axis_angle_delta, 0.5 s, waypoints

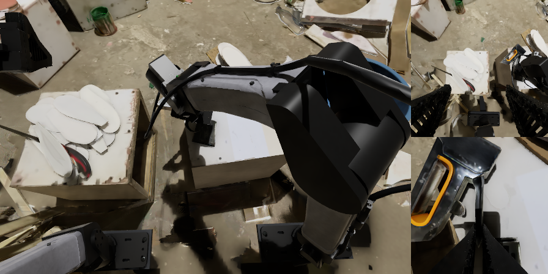R 348 12 15, 40 -10 -91, -26 -96 -1, 11. L 274 274 307, 47 -1 -88, 1 -100 1, 94. Camera 43 7 545, 39 -3 -92, -4 -100 2

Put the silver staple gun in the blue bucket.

right position: 0.8 -2.8 0.8; rotation: -0.05 -0.09 1.00 13.6; gripper: 0.5
left position: 0.0 0.0 0.0
